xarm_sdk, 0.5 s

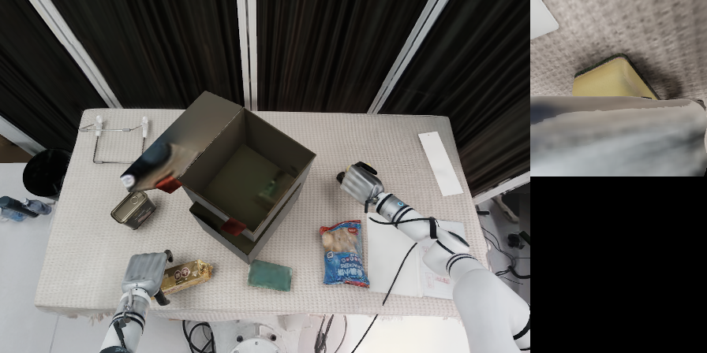R 541 -295 19, 33 -36 -87, 47 86 -18, 102, tips -25 72 134, -32 160 136, -31 81 79, -47 80 71, -69 77 75. L 258 223 43, -15 -35 -92, 98 9 -20, 90, tips 11 75 136, 23 151 144, 27 77 83, 41 81 70, 58 76 64. Camera 210 1 861, 37 -2 -93, 1 -100 2
right.set_servo_cartesian([541.5, -294.8, 19.5, -168.6, 26.8, 156.6])
right.set_gripper_position(850)
right.move_thumb(-25.0, 72.2, 134.4)
right.move_index(-31.6, 160.4, 135.6)
right.move_middle(-31.2, 81.2, 79.2)
right.move_ring(-47.1, 80.2, 71.4)
right.move_little(-69.2, 77.4, 75.5)
left.set_servo_cartesian([258.2, 222.7, 42.9, -168.0, 19.3, 99.3])
left.set_gripper_position(760)
left.move_thumb(11.3, 74.9, 135.6)
left.move_index(23.4, 151.4, 144.3)
left.move_middle(27.1, 77.0, 83.0)
left.move_ring(40.9, 80.7, 70.2)
left.move_little(57.5, 76.4, 63.9)

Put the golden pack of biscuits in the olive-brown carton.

right.set_servo_cartesian([542.5, -294.9, 19.4, -168.3, 26.6, 156.7])
left.set_servo_cartesian([258.2, 222.9, 40.9, -167.9, 19.4, 99.2])
left.set_gripper_position(733)
left.move_thumb(11.3, 74.7, 135.7)
left.move_index(23.4, 151.6, 144.3)
